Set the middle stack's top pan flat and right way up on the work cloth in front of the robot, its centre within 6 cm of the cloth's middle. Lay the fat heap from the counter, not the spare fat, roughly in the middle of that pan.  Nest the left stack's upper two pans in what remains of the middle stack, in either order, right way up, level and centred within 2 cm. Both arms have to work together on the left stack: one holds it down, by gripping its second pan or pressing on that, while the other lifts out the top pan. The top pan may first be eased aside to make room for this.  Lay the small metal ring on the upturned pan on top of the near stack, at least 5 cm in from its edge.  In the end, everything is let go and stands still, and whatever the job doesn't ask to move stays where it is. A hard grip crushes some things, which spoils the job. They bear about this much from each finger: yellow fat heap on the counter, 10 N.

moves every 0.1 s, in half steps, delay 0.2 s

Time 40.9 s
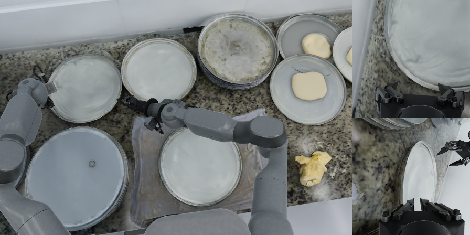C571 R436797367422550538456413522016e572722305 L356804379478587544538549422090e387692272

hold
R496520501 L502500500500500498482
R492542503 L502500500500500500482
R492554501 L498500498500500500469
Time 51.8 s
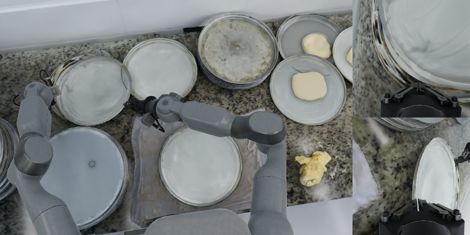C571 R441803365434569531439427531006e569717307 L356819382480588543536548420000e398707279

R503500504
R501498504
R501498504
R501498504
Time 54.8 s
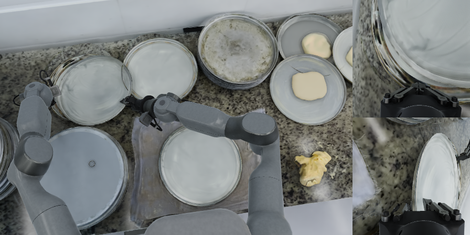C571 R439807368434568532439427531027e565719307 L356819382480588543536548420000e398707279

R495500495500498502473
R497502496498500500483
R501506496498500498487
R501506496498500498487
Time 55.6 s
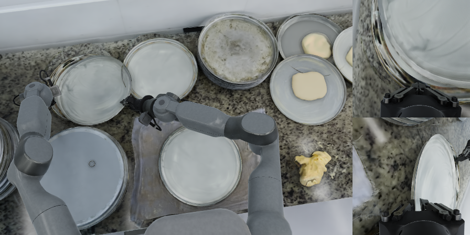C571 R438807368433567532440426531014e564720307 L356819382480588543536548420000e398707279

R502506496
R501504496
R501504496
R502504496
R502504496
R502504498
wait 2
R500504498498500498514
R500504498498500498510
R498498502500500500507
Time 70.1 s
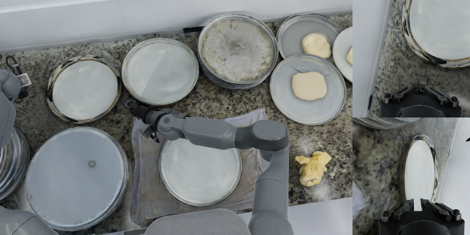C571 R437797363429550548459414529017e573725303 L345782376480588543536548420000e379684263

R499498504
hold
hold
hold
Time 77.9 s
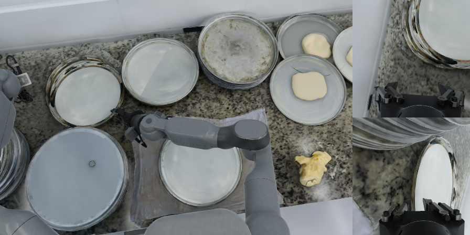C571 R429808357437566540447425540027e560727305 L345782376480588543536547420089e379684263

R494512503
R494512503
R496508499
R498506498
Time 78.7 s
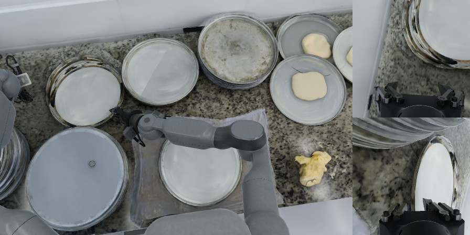C571 R427809358437566540447425540023e558728304 L345782376480588543536547420089e379684263

R502504498498500500492
R502504498498500500491
R502504498500500500491
R502504498
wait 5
R498488500
R494474499
R492448501
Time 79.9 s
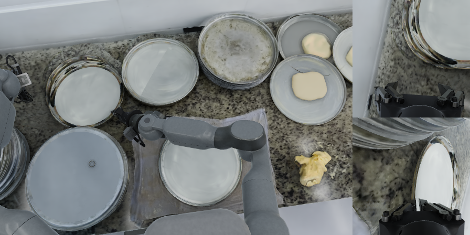C571 R427810358437566540447425540009e558728304 L345782376480588543536547420089e379684263

R489424505
R489400511
R493388511
R494374515503500504492
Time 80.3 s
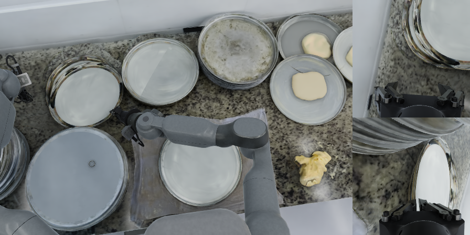C571 R427802356438568539445427541009e559724306 L345782376480588543536547420089e379684263

R498372516503500504492
R498412518505500505492
R494452515505500505492
R495480509
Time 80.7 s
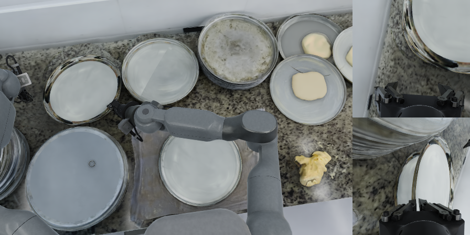C571 R428784356438568538445427541009e563716309 L345782376480588543536547420089e379684263

R493482507
R493482507
R493482507
R493482507
R495486505
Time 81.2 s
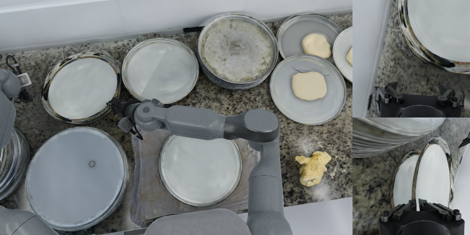C571 R428782357438568539446426541009e563715309 L345782376480588543536547420089e379684263

R496492501
hold
hold
hold
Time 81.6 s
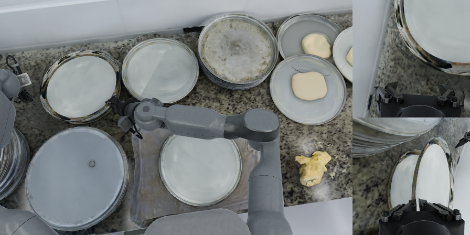C571 R427780358437567540446426540009e564714309 L345782375480588543536547420089e379684263

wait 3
R529500510
R558498518
R579500528500504498492
R581500531502506498492
R578500524
R578502522
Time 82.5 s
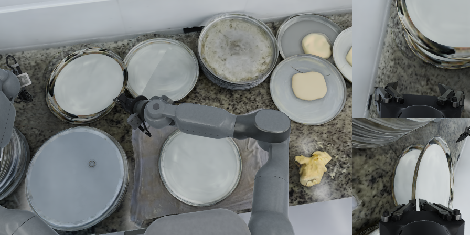C571 R437779360437566540447425540009e572713308 L345782375480588543536547420089e379684263

R581502527500504498492
R583502527
R580502524
R582502525500504498492
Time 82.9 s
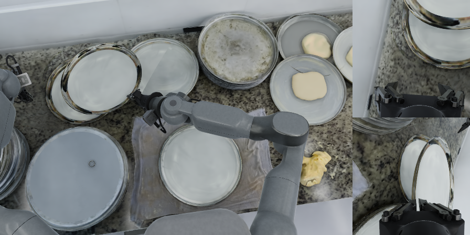C571 R451779364438566541447425540009e583711305 L345782375480588543536547420089e379684263

R581502527
R580502524
R582502525500504500492
R582500525
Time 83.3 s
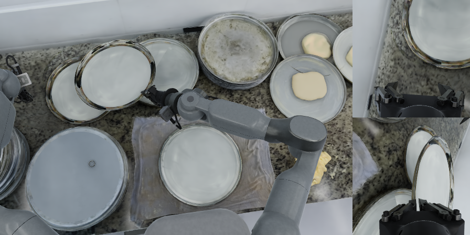C571 R465778369438566542447425540009e594709301 L345782375480588543536547420089e379684263

R580502524500504498492
R580500524
R582500525500504498492
R582502525
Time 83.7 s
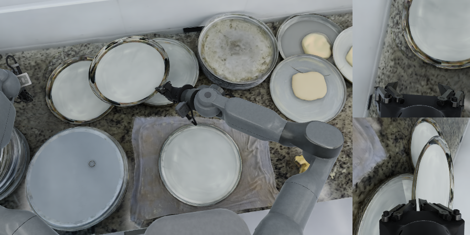C571 R479778373439566543448425540009e603706296 L345782375480588543536547420089e379684263

R582506525500506500492
R582510525500506500492
R572514519
R566532517
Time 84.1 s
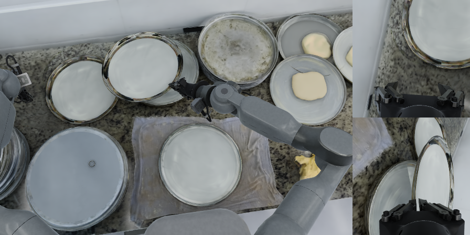C571 R493777377439566545448425541009e610705291 L345782375480588543536547420089e379684263

R564544516
R555544513
R547552510
R541562507
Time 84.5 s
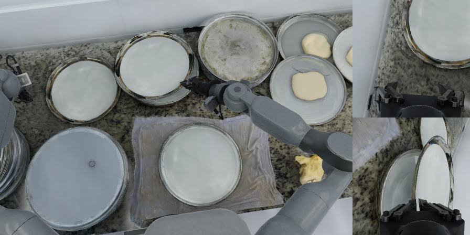C571 R504782381440566545449424541009e614705287 L345782375480588543536547420089e379684263

R540564503
R524560501
R508556499
R501556492
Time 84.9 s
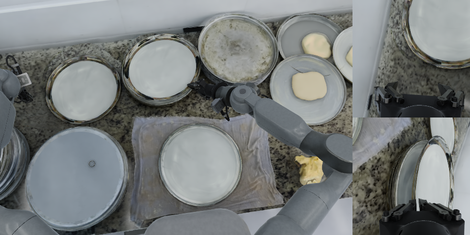C571 R511791383440566546449425541009e614707286 L345782375480588543536547420089e379684263

R501552492
R503540494
R503534494
R505526493
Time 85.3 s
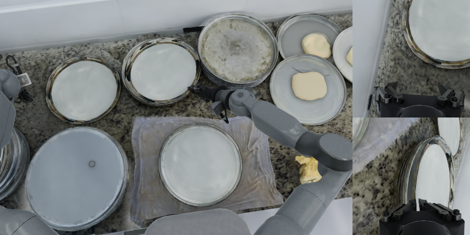C571 R511799383440565546449424541009e612710287 L345782375480588543536547420089e379684263

R505520491
R507518491497500496514
R507518491497500496514
R505514493498500498512
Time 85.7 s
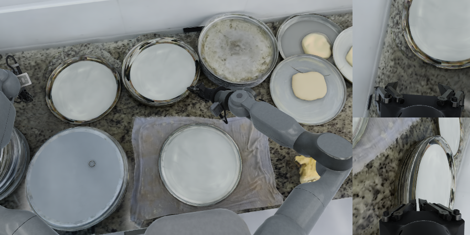C571 R510801384440565546449424541009e612711287 L345782375480588543536547420089e379684263

R505512493
R507514493
R507514493
R507512493
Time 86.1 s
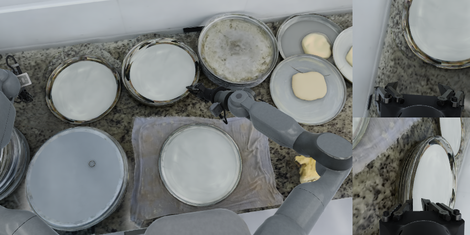C571 R510801383440565546449424540021e612711287 L345782375480588543536547420089e379684263

R514504488
R520496482
R527488481
R528480485
R521484493500502500479
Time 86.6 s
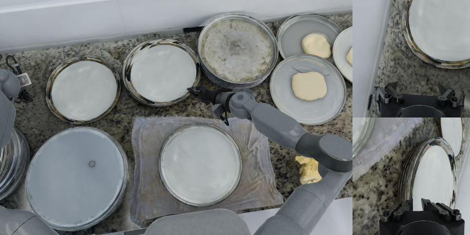C571 R512801381440566545448425541021e613710286 L345782375480588543536547420089e379684263

R510486499502502502479
R504490502502500502487
R504494502
R494504511
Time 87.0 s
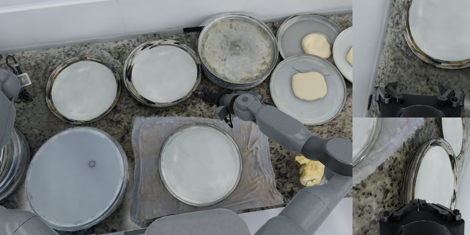C571 R515800378441566545448425542005e616709283 L345782375480588543536547420089e379684263

R486514518
R482516518
R480514514
R482508512
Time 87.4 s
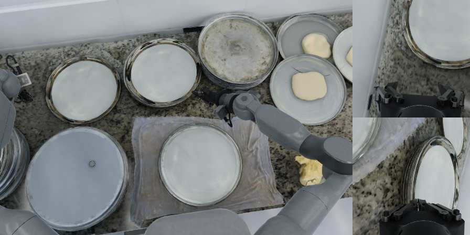C571 R515802380441567545448425542005e615710285 L345782375480588543536547420089e379684263

R485504510
R489498507
R491496505
R503474494502500500514
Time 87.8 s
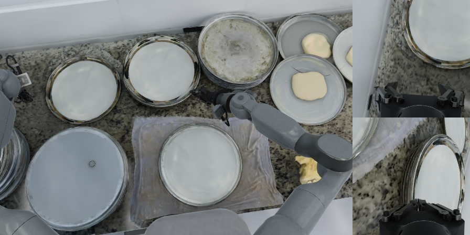C571 R513804382441567545448425542005e613711286 L345782375480588543536547420089e379684263

R514452486502500500514
R517408492502500502512
R516376502
R505404511
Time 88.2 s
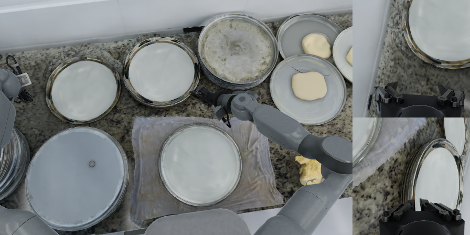C571 R514800378441568544447426543015e615709284 L345782375480588543536547420089e379684263

R500454512
R499488506
R497490506
R497490506
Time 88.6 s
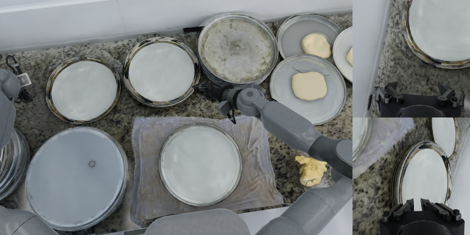C571 R516788379441567545448426542018e619704281 L345782375480588543536547420089e379684263

R497490506
R497490506
R498492504
R498494502
hold
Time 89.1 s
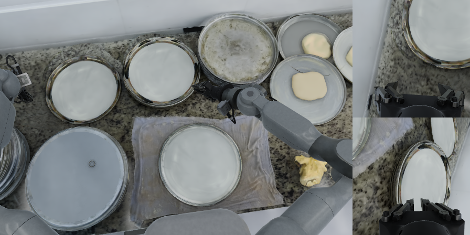C571 R516787379441566545448425542018e619704281 L345782375480588543536547420089e379684263

hold
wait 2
R515462476500500498537
R533426450500500498537
R542402441502502500540
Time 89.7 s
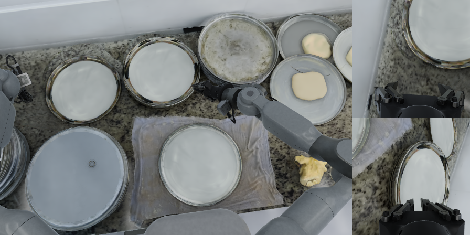C571 R516785378441566545448425542023e620703280 L345782375480588543536547420089e379684263

R548404440502502500540
R529442463502500500533
R515480490500500500519
R502502496498500500507
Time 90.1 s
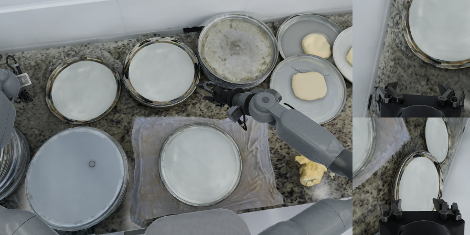C571 R522769367441566546448425542076e629697269 L345782375480588543536547420089e379684263

hold
hold
hold
hold
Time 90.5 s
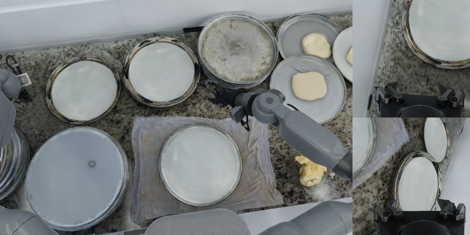C571 R523767366441566546449425542089e630697267 L345782375480588543536547420089e379684263

R501530510500500500460
R502558518500500500460
R498568514498500498460
R496568514498500498460
R494570517498498500460
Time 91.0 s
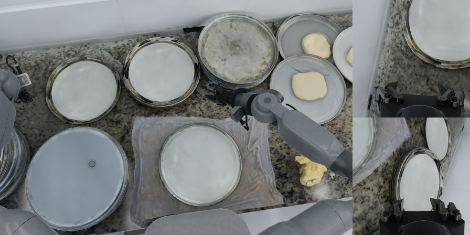C571 R524773369441566547449425541054e629698269 L345782375480588543536547420089e379684263

R496566514498498500465
R496566514498500500480
R496572516498500500495
R496568514
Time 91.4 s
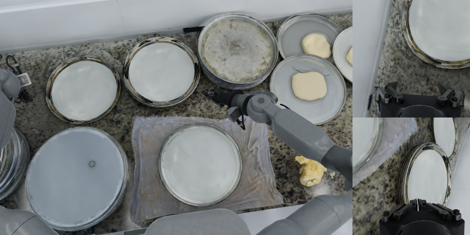C571 R524785373441566546449425541003e625702274 L345782375480588543536547420089e379684263

R494566513
R492570517
R493564511
R485564510
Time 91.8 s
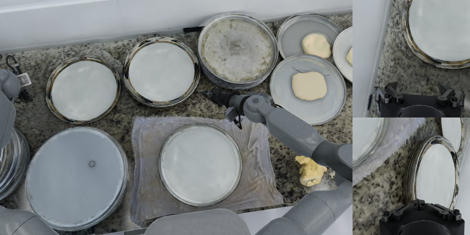C571 R524797377441566547449425542000e621706279 L345782375480588543536547420089e379684263

R476566515
R479550505
R480524501
R479506507
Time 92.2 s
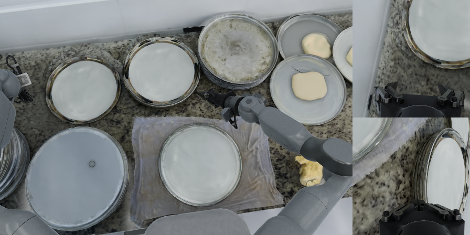C571 R521809381441566546449425542000e615711284 L345782375480588543536547420089e379684263

R477504509
R478502511
R483500510
R485498508
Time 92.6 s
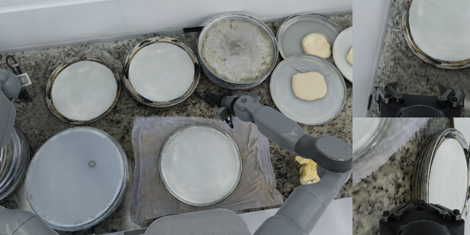C571 R518811382441567546448425542000e612713286 L345782375480588543536547420089e379684263

R489498505
R494498503
R507490495
R520482486
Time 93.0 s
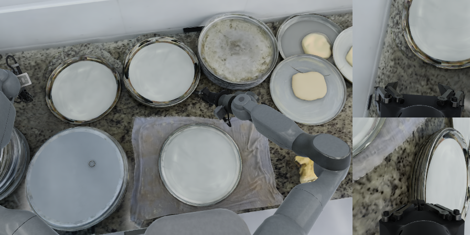C571 R516811383441567546448425542000e611713287 L345782375480588543536547420089e379684263

R530442484502500500520
R533408482500500500520
R532382488502500500540
R532380488502500500540
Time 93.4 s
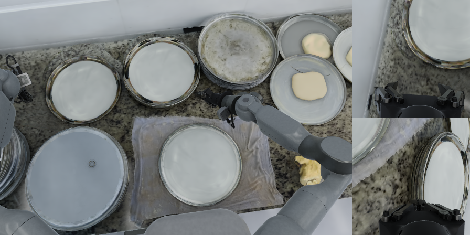C571 R519804380441567545448426542009e615710283 L345782375480588543536547420089e379684263

R535382482502502502540
R539380479504502502540
R520410470502500500534
R497440463502500500521
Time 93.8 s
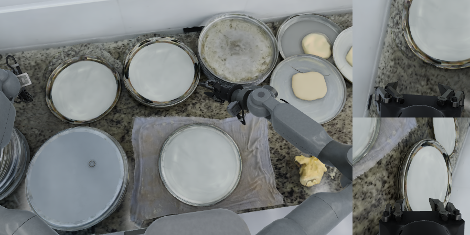C571 R525782376441567545448426542061e624701275 L345782375480588543536547420089e379684263

R480458455502500500509
R478462453
R487474472
R497490490
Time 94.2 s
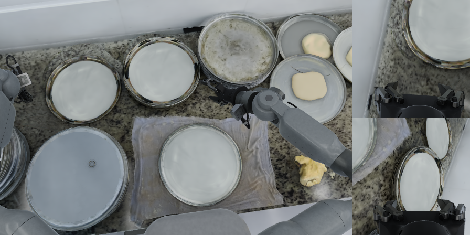C571 R524770369441567546448425542088e629697268 L345782375480588543536547420089e379684263

hold
hold
hold
hold
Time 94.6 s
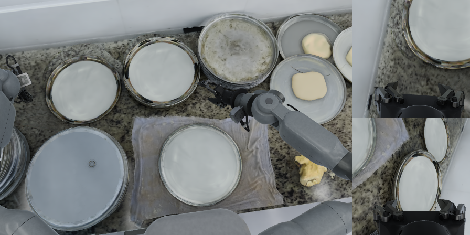C571 R523768366441566546448425542089e630696267 L345782375480588543536547420089e379684263

R497528510500498500460
R495556520500498500460
R496566516496500499460
R494568515496500499460
R491570521500498500460
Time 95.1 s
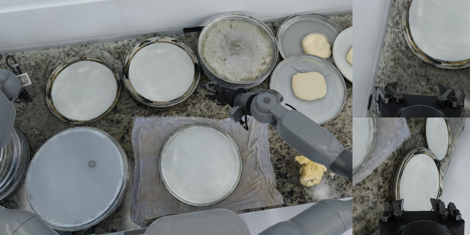C571 R523773369441566547449425541054e628698269 L345782375480588543536547420089e379684263

R494566515498498500464
R494568513498500500480
R493570521498500500495
R492568515
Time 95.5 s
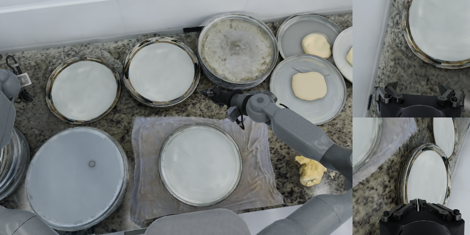C571 R523785373441566546449425541003e625702275 L345782375480588543536547420089e379684263

R490566517
R489570519
R492564513
R485554510
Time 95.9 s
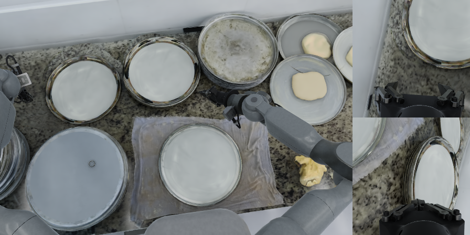C571 R522797378441566546449425542000e620706280 L345782375480588543536547420089e379684263

R478546511
R477544509
R483534506
R481520506
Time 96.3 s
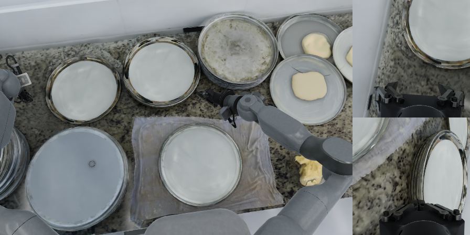C571 R520807381441566546449425542000e615711284 L345782375480588543536547420089e379684263

R481508508
R483504506
R487502506
R487502506
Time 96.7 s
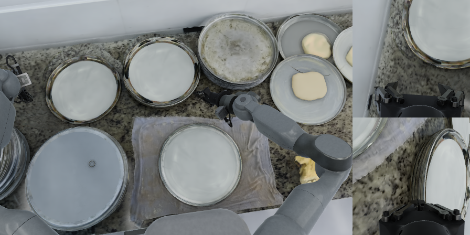C571 R517810383441566545448425542000e611713287 L345782375480588543536547420089e379684263

R487500508
R487498506
R485496506
R483494508
